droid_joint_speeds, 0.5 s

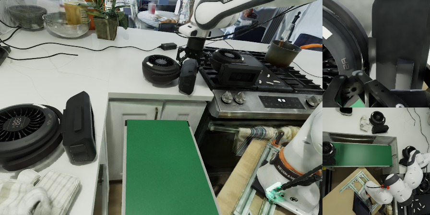R joints 1 3 -9 -119 2 122 -129, 548 -69 102, -2 0 -100, -87 -49 1, 77. Camera 180 637 486, 44 -64 -63, -74 -66 15

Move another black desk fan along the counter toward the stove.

[0.00, -0.01, 0.00, 0.00, -0.01, -0.01, 0.00, 0.00]
